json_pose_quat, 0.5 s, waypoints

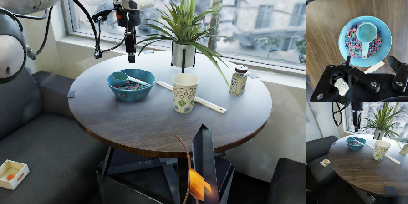R 662 95 146, 3 -4 -100, 75 66 0, 88. Camera 59 -498 488, 65 54 -53, 64 -77 0
{"arm": {"position": [0.662, 0.095, 0.146], "rotation": [0.020, 0.410, 0.912, -0.011], "gripper": 0.088}}

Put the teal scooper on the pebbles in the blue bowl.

{"arm": {"position": [0.660, 0.095, 0.146], "rotation": [0.021, 0.410, 0.912, -0.010]}}
